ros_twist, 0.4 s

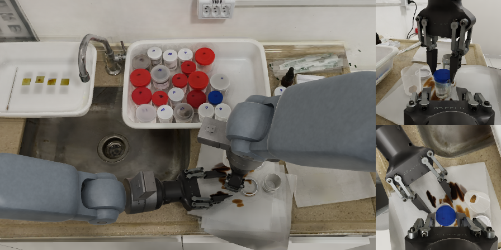R 348 -104 56, 0 0 -100, 94 -35 0, 38. L 343 -88 32, 19 -90 -39, -98 -20 -1, 50. Camera 121 6 836, 43 -1 -90, -1 -100 0

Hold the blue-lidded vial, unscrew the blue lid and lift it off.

right_twist: {linear: {x: -0.001, y: -0.001, z: 0.000}, angular: {x: 0.00, y: 0.00, z: 0.00}}
right_gripper: {position: 0.027}
left_twist: {linear: {x: 0.005, y: -0.024, z: -0.009}, angular: {x: -0.01, y: 0.01, z: 0.01}}
left_gripper: {position: 0.008}
